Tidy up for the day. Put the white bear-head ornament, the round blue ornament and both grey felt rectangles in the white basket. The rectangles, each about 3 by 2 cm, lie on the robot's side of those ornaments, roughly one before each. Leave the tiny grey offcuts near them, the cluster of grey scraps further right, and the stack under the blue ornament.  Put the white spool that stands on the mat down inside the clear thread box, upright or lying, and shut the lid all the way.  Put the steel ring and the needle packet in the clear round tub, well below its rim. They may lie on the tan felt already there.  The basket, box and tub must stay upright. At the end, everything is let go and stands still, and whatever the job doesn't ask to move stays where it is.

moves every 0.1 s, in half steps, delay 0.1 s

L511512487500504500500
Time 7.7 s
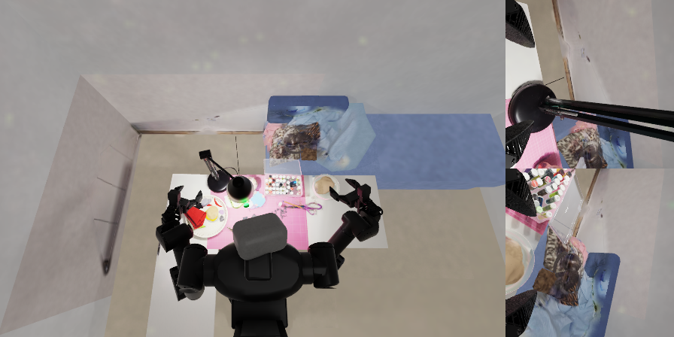C570 R607790332466556575591499541093e574785229 L416792328522558578596500473093e426781207

L522524472500508500500
L541550451496518502495
L554566440494528504495e496456410
L570584435490542505484e460444414
L572592435488552507486
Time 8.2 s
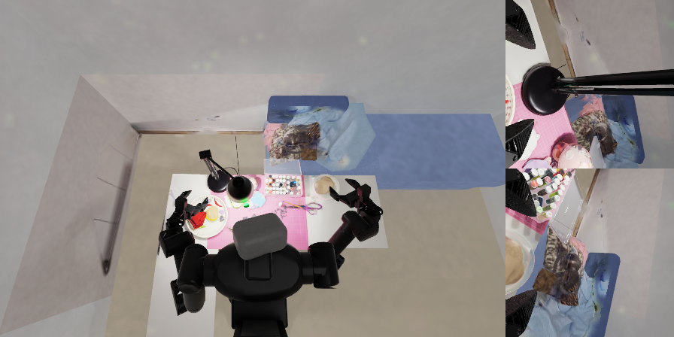C570 R607790332466556575591499541093e574785229 L428803318536560572588503453086e426776195

L576594435488556507477
L578592437490558507483
L580592436491558509477e424468507
L580592436491556509484e426476525
L580590436490558507478
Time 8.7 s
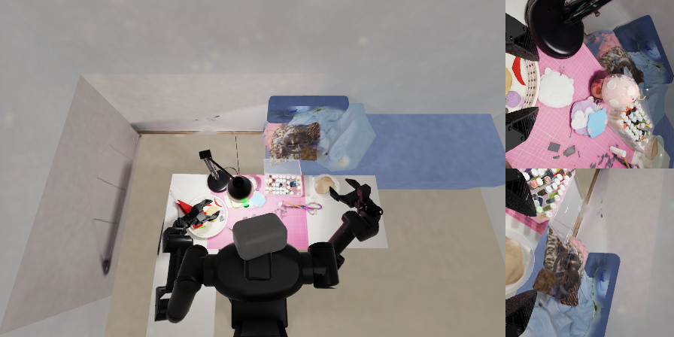C570 R607790332466556575591499541093e574785229 L448825303561567542553504415055e411767192

L582588438490558507484
L583572450492546507484
L587556456494536504490
L584534468498524502494
L578524475498514500500
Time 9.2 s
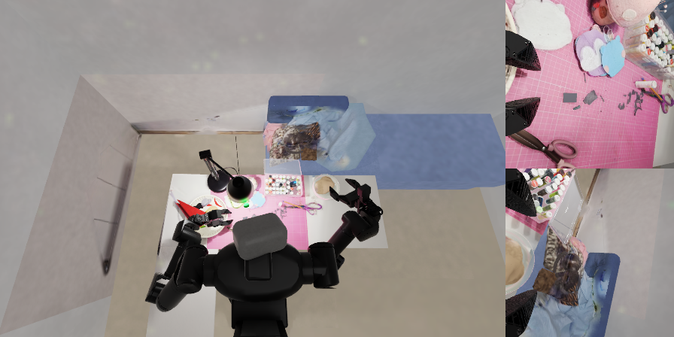C570 R607790332466556575591499541093e574785229 L468842291568572513519501402034e403769201

L559514484
L545506491
L522502497
L510498499
hold
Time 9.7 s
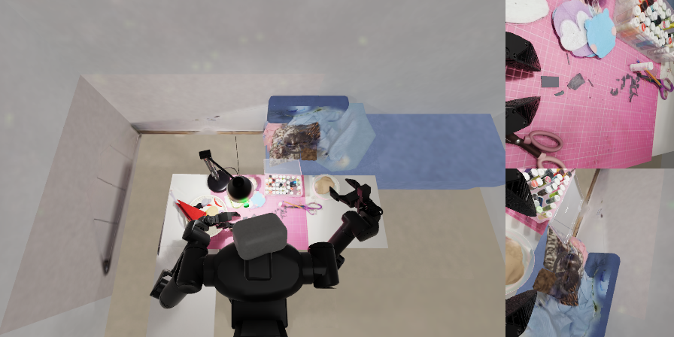C570 R607790332466556575591499541093e574785229 L477844288569572511516500401034e406771203

hold
L504500504
L508502503
L510502503
L510504503
L510504503
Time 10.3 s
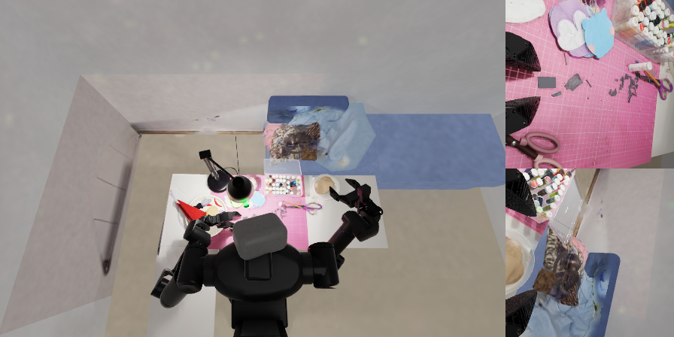C570 R607790332466556575591499541093e574785229 L479844289569572511516500401034e407772204

L508504503
L508504503
L508506503
L510506501
L510508501
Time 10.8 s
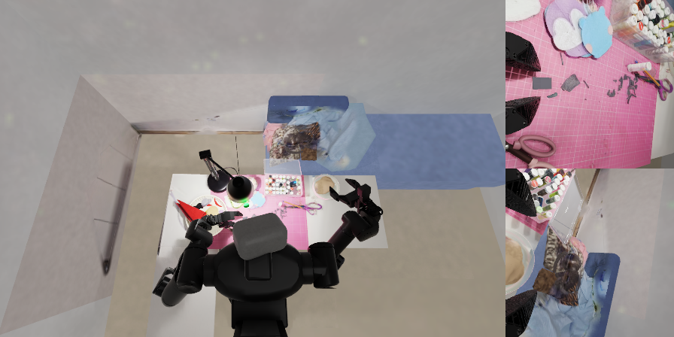C570 R607790332466556575591499541093e574785229 L481845289569572511516500401034e408773205

L510508503
L508508503
L504504502
L506506502
L508508503
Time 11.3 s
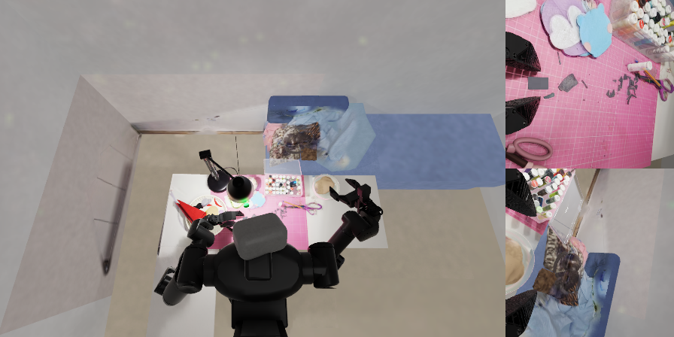C570 R607790332466556575591499541093e574785229 L483846290569572511516500401034e409774206

L508508503
L506506502
L502506502
L502508500
L502508502
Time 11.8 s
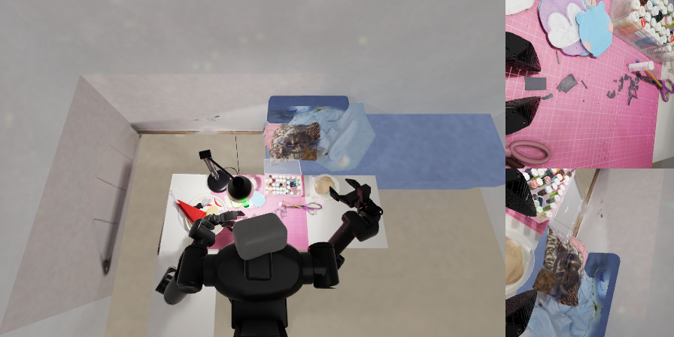C570 R607790332466556575591499541093e574785229 L484848290569572511516500401034e410775206

L502508500
L500500500
L500500500
hold
hold
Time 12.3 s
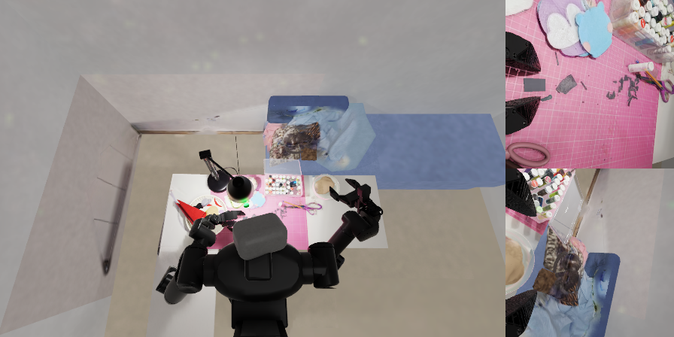C570 R607790332466556575591499541093e574785229 L485848291569572512516500401034e410775207

L500502500
L500504500
L500504500500500500467
L500504498500500500467
L498504498500500500476
L498504498500500500484
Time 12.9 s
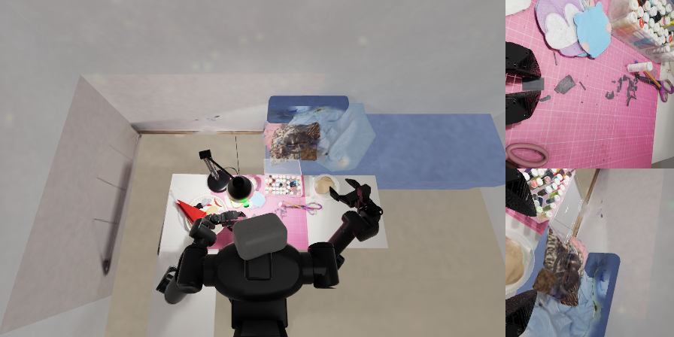C570 R607790332466556575591499541093e574785229 L485848291569571512516501401017e410775207

L498504498500500500484
L498504498500500500484
L496486498
L496466498
L498470500
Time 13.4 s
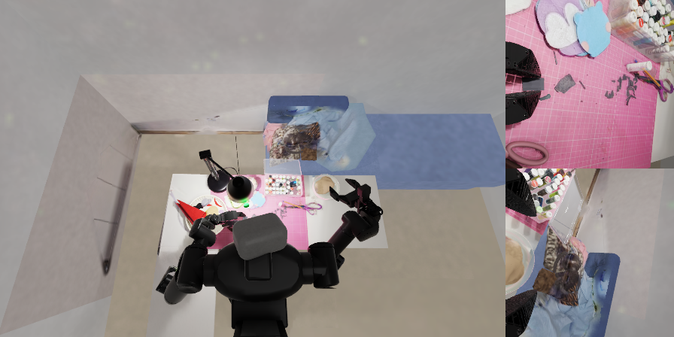C570 R607790332466556575591499541093e574785229 L485845290569571511516500401017e410775206

L500488502
hold
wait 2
L478490493
L457482489500500504490
L418484479499500508490
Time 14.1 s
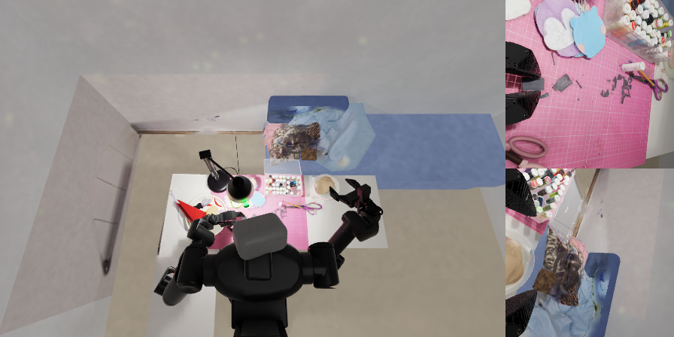C570 R607790332466556575591499541093e574785229 L481842289568572511516501401017e406771203

L392484469499500510490
L367490465499498514490
L365490463497500514490
L375494466497500512490
L386496472499500512490
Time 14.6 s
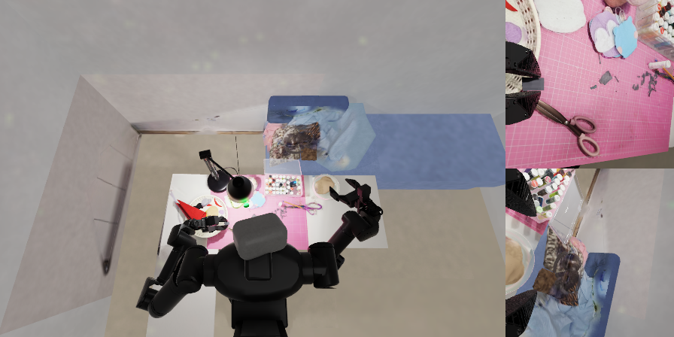C570 R607790332466556575591499541093e574785229 L452839281562578510516500401017e396759196

L410512474499498508490
L431524481498498506490
L457532487
L474534496
L490520499500500500514
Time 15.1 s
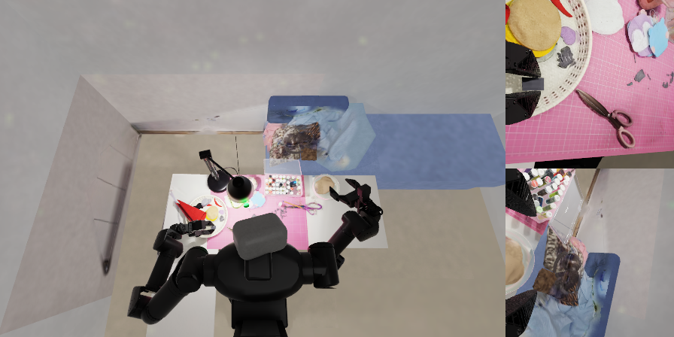C570 R607790332467556575591499541093e574785229 L437844277558581509516500401017e393753193

L498506500500500500512
L502500502502500500510
hold
hold
hold
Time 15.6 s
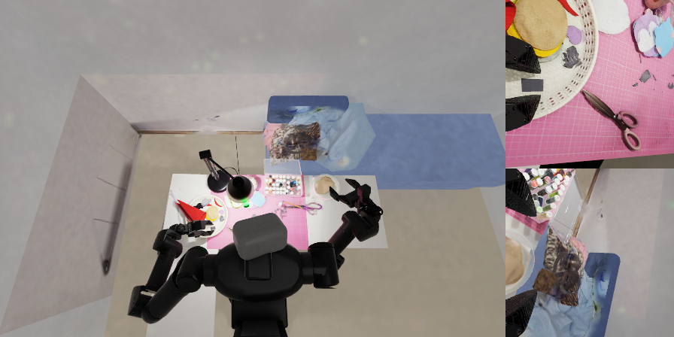C570 R607790332467556575591499541093e574785229 L436845277558581510517500401028e394754192

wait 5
L508486501
L518470503500496498500
L545468509504484494500
L567474514505474492500
L599484515505468488510
L619490518507464485510
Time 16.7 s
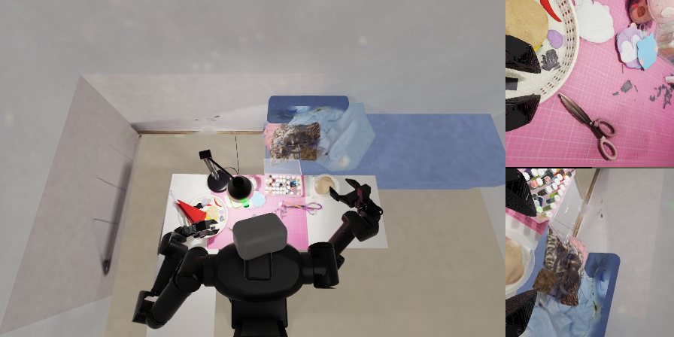C570 R607790332467556575591499541093e574785229 L449840280559578523533503406030e403756186

L631494517507462483507
L633494517507462482500
L629496515505462482500
L623498516505462484500
L605506515503472486500e550514497
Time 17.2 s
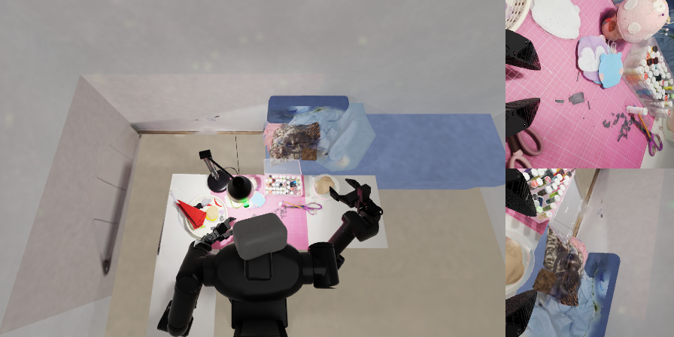C570 R607790332467556575591499541093e574785229 L479839286555568549564503424037e423762178

L587516510501482488500e517520513
L553520510502492496500
L537520508
L517512507e489514517
L506504504e481506511
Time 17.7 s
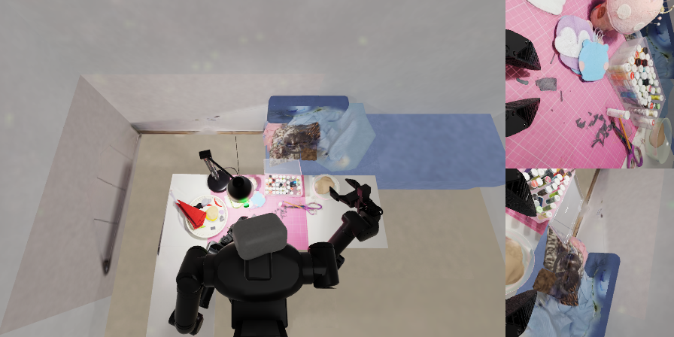C570 R607790332467556575591499541093e574785229 L493843288553564555572500430037e430765179

hold
hold
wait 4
L507506508496500504500
L513510515491500509500
L521508521490500507500e499536542
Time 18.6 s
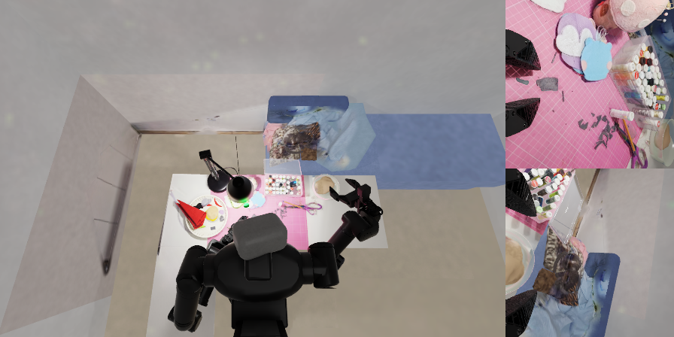C570 R607790332467556575591499541093e574785229 L493845289551569552571500430037e429768183

L524510522492500507500e493536549
L515514515496502506500
L515510511
L504512504
L502508502e479504515
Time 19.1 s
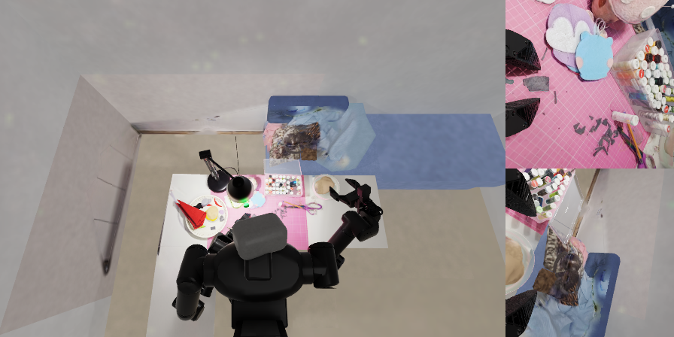C570 R607790332467556575591499541093e574785229 L496848292549572549571500430037e429774190

L500504502500500500463e479502513
L498504500500502500463
L500504496500502500473
L498506496500500500479
L498506496498500500479
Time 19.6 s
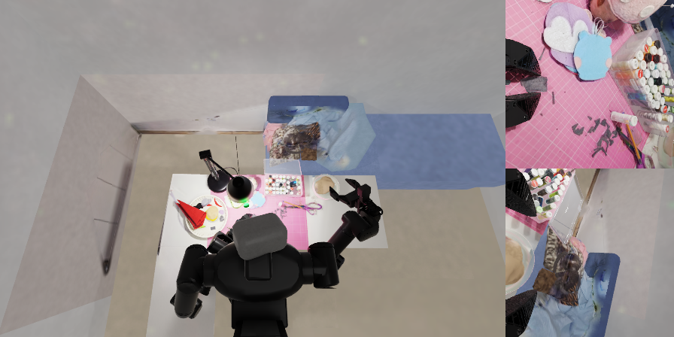C570 R607790332467556575591499541093e574785229 L497848293549571550571500429022e427774191

L498506496498500500479
L498496496
L498488496
L500478498
L502468502
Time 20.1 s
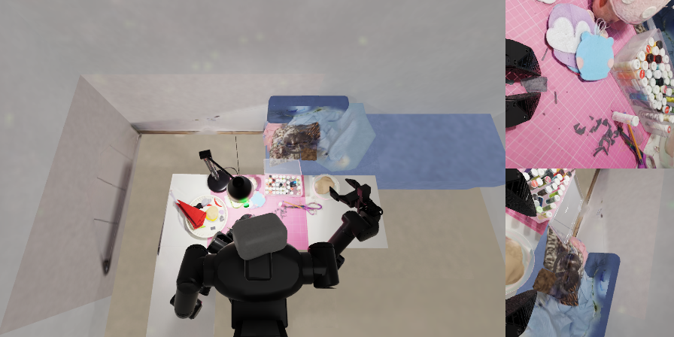C570 R607790332467556575591499541093e574785229 L496846292549573549571500430022e426774191

L504478502e484500507
L504490502e486500507
L502496504
L504494504
L504494504
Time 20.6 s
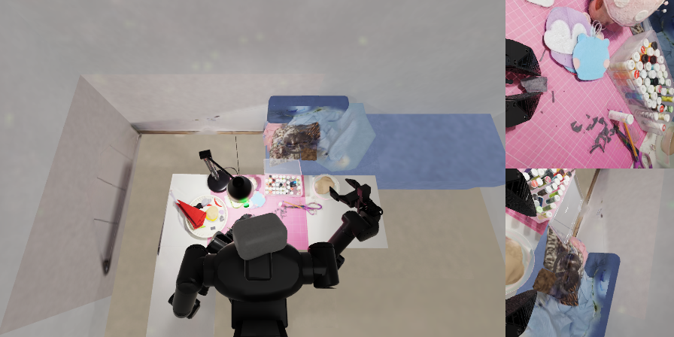C570 R607790332467556575591499541093e574785229 L496844292549572549571499429022e425774192

L502494504
L502494504
L502496502
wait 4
L494478500504500498490
L488458499506498496490
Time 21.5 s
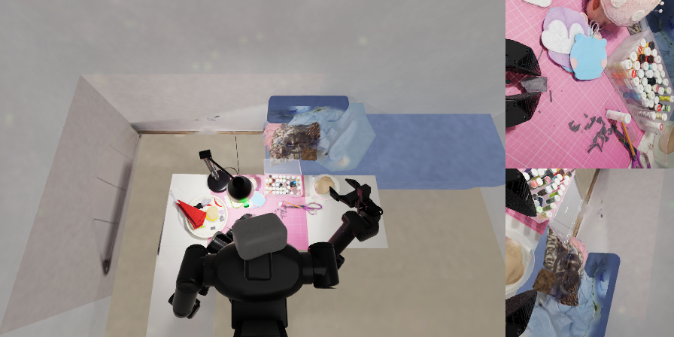C570 R607790332467556575591499541093e574785229 L497842293550571550571500429022e424772190

L470452494506496494490
L457456489508494493490
L429478485502492500490
L410498478494488502490
L386512478492486505490
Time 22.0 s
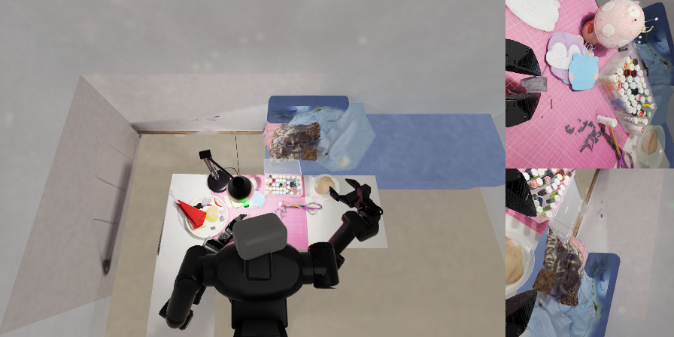C570 R607790332467556575591499541093e574785229 L484833290549568555575500434022e419763182

L370522475492484507490
L358526473493484509490
L358528469493484509490
L368528473493484509490
L380526474492484507490
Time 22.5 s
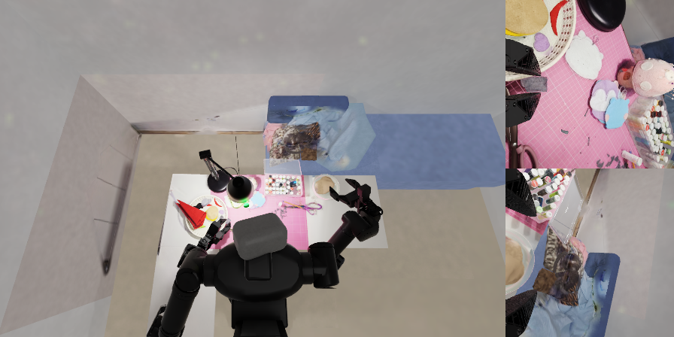C570 R607790332467556575591499541093e574785229 L453838284539573557583500444022e415752174

L404528480491488509490
L423532483487490509490
L453532489486494507490
L468530496489496509490
L488518499494498504514
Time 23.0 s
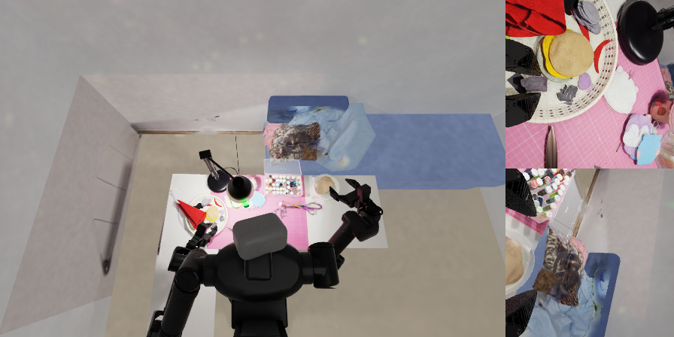C570 R607790332467556575591499541093e574785229 L436845281529580552587500450022e414750173

L498506500498500500512e490502507
L500502498498500500510e490498503
hold
hold
hold
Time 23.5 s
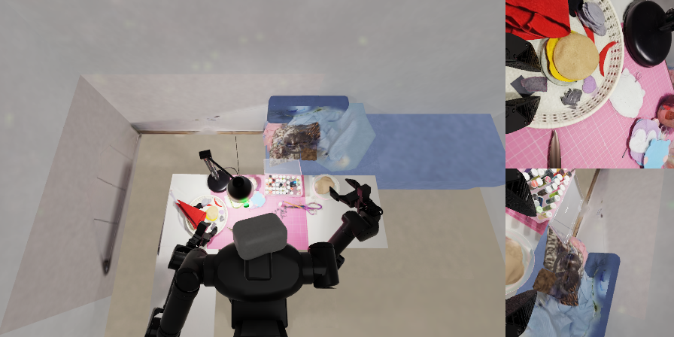C570 R607790332467556575591499541093e574785229 L436846281529581551587500450032e413751174

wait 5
L502478504500502500500
L505456508500504500500
L509442519502508502500
L516442529500508502500
L527460546498522504515
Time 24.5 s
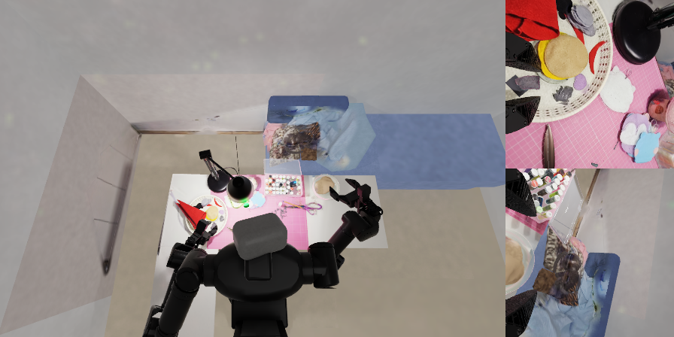C570 R607790332467556575591499541093e574785229 L438837283531582548585499447032e408752180

L536476560500536504515
L550502581500546506529
L560522594496550506522
L567526604497554508534
L565526604497554508525
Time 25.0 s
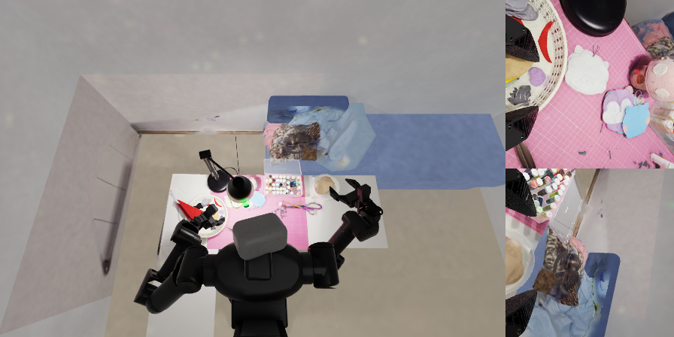C570 R607790332467556575591499541093e574785229 L452838302544585531558500418067e394762208

L552526587498542506525
L541524571500532506514
L533524542498518502508
L528520530500508500500
L517512511
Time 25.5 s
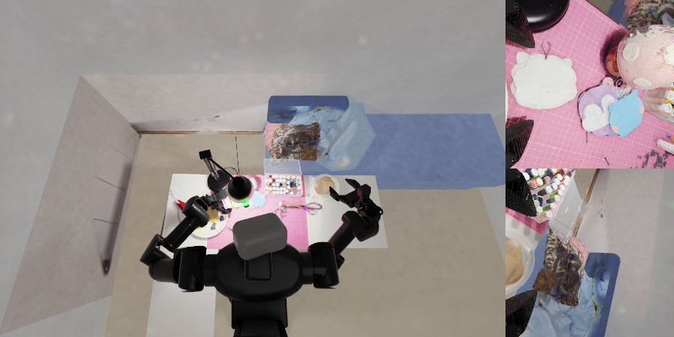C570 R607790332467556575591499541093e574785229 L462844317546587518536500407092e392767236

L508502503
hold
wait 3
L508508503
L515516507
L518524507500498500500
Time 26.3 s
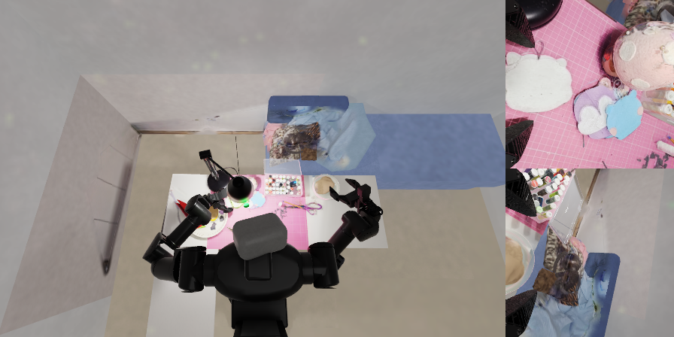C570 R607790332467556575591499541093e574785229 L464846318547587518536500407092e394769238

L517528509
L514524505
L508518503
L504512502
L502510502
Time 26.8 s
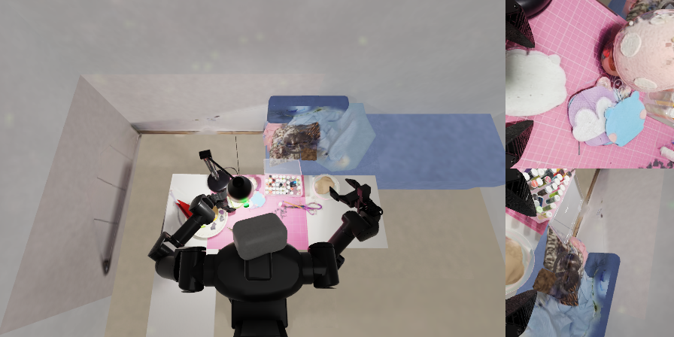C570 R607790332467556575591499541093e574785229 L467851319547587518536500407092e398771239

L500504502500498500494
L500502502500498500494
L500500502500498500488
L498502500500500500488
L496504498500500502488
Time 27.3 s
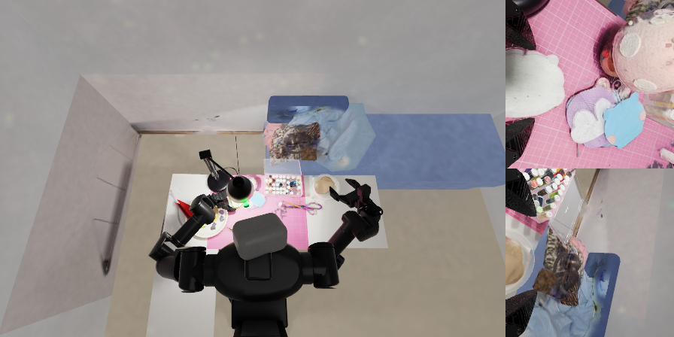C570 R607790332467556575591499541093e574785229 L468851320547586519536500407085e398772239

L494506496498498502488
L494506496498498502494
L494506496498498502494
L494502496498498502494
L494496496500500502504
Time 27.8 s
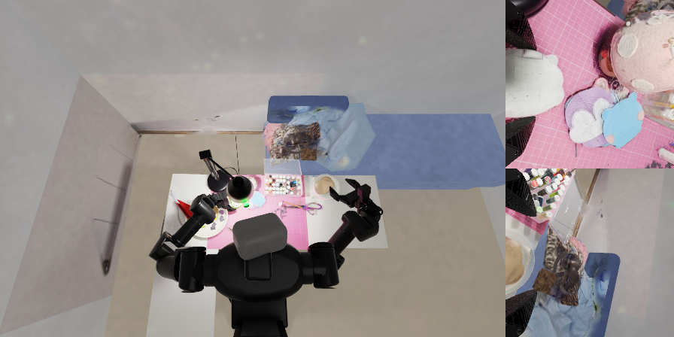C570 R607790332467556575591499541093e574785229 L468851320547586519537500407084e398772239

L496484498
L498474498
L498464500
L496456502
L496470504
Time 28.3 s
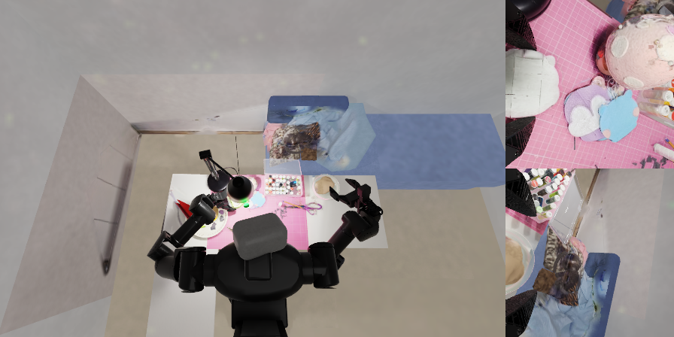C570 R607790332467556575591499541093e574785229 L467845319546587518537500407084e397771239

L498488504
hold
hold
hold
hold
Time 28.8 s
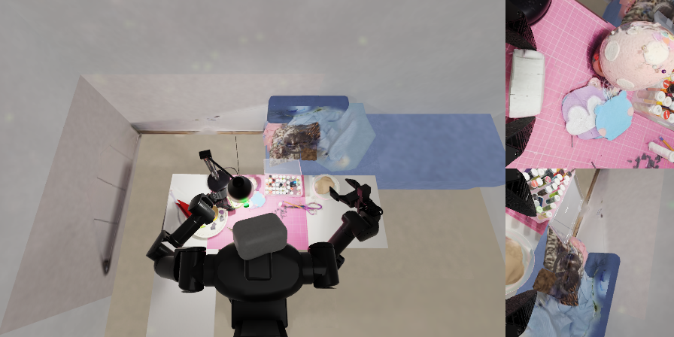C570 R607790332467556575591499541093e574785229 L467843319546587519537501407084e396770240

hold
hold
hold
hold
hold
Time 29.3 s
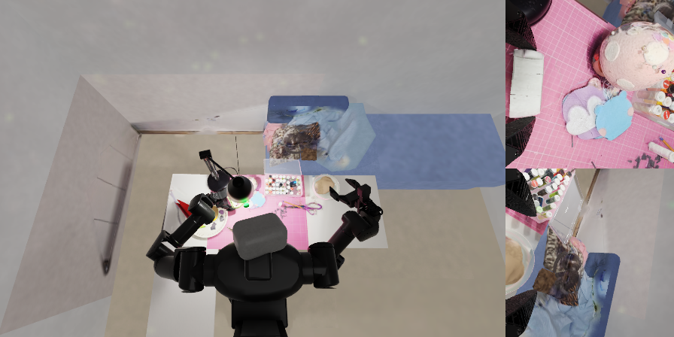C570 R607790332467556575591499541093e574785229 L467843319546587519537501407084e396770240

hold
hold
hold
hold
hold
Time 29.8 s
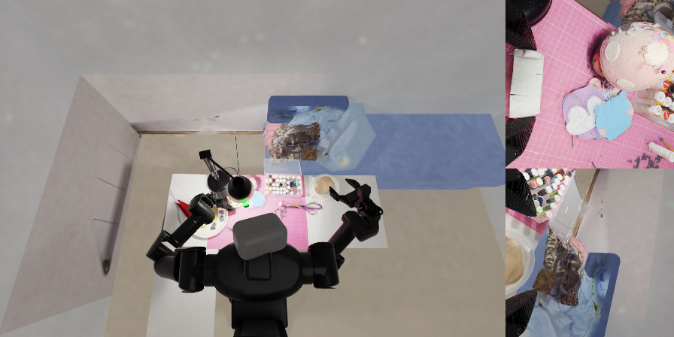C570 R607790332467556575591499541093e574785229 L467843319546587519537501407084e396770240

hold
hold
hold
hold
hold
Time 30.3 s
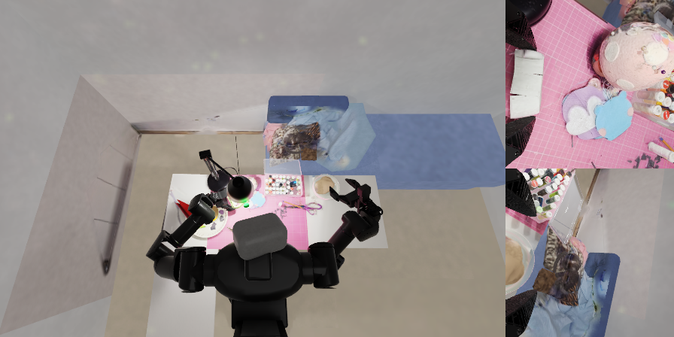C570 R607790332467556575591499541093e574785229 L467843319546587519537501407084e396770239

hold
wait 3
L494482494502494494500
L487462491503488488500
L473456482505476490500
L464458476505468492504
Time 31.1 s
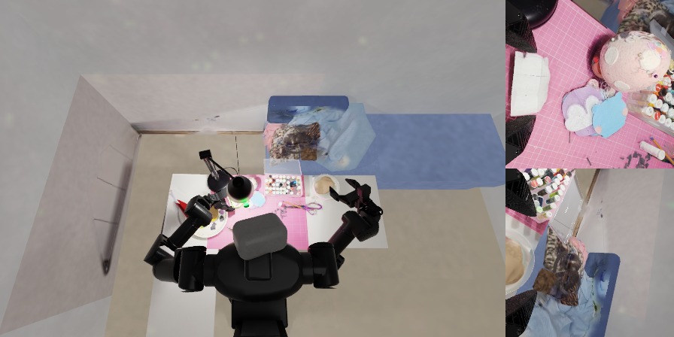C570 R607790332467556575591499541093e574785229 L464837318549584525545501411079e396770230

L459468463504454494504
L453474459502444498500
L454478447500442496504
L449478451500442496504
L444482448500440498500
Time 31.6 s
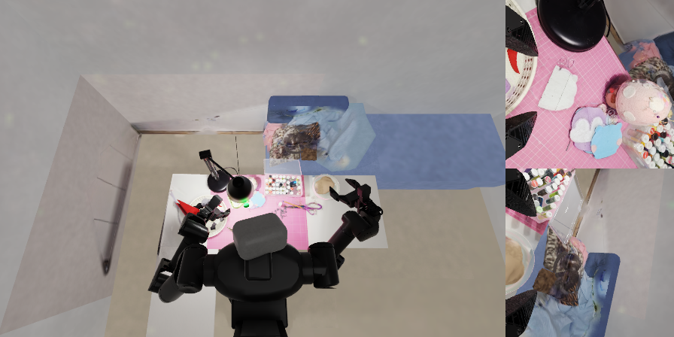C570 R607790332467556575591499541093e574785229 L451831307533582546581501441071e408772205

L444480450500440498504
L446482445500440496504
L442482448500440498500
L448490449500442498504
L455494453500444498504
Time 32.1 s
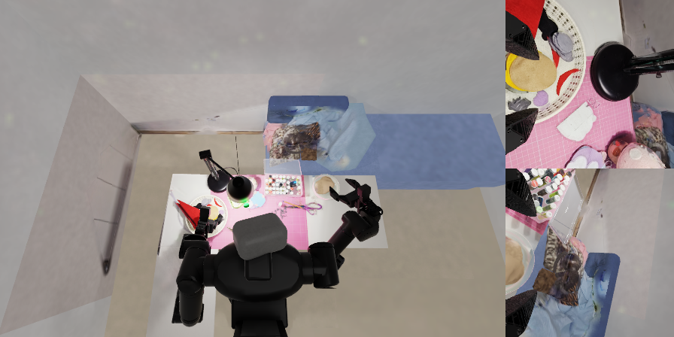C570 R607790332467556575591499541093e574785229 L436827295505582557600501491064e433769183

L467502460500454498500
L462508466498462502504
L472530464494478500504
L479544461494490498500
L490552465492494499504e471476480
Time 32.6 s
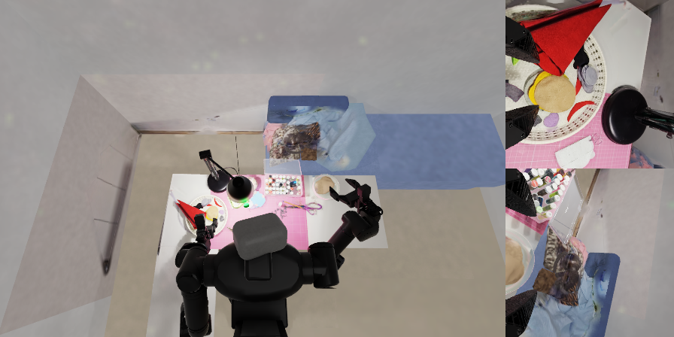C570 R607790332467556575591499541093e574785229 L430832286490583555598500518055e440762175

L498556468492496499500e463482488
L498556474494498500504
L504558472494496498504
L507548478494498498500
L505538482494498498504e464494500
